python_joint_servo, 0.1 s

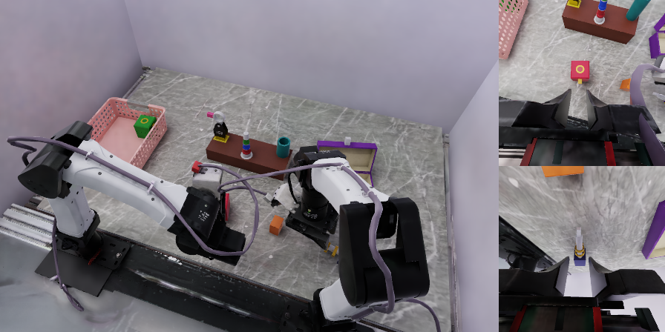R joints 27 83 51 -62 4 -52, 190 -256 67, -1 -9 -100, 98 -20 0, 42. L joints -86 106 77 -76 -56 -107, 142 18 114, 82 20 -54, 24 -97 0, 33. Camera -211 -204 799, 59 21 -78, 33 -95 -1
right.servo_j([0.463, 1.448, 0.898, -1.083, 0.076, -0.899])
right.gripper.move(0.042)
left.servo_j([-1.495, 1.847, 1.339, -1.321, -0.975, -1.873])
left.gripper.move(0.033)

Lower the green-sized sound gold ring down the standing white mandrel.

right.servo_j([0.463, 1.454, 0.896, -1.078, 0.075, -0.899])
right.gripper.move(0.041)
left.gripper.move(0.034)
